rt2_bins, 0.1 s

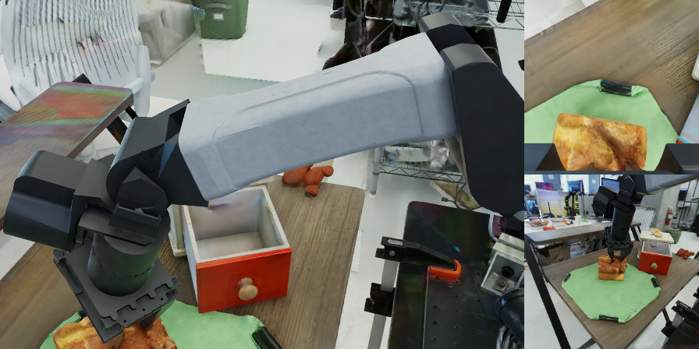R 522 135 64, 44 -25 -86, -49 -87 0, 32. Camera 266 450 531, 27 -78 -57, -95 -33 0

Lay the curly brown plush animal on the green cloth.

0 128 128 128 128 128 128 135
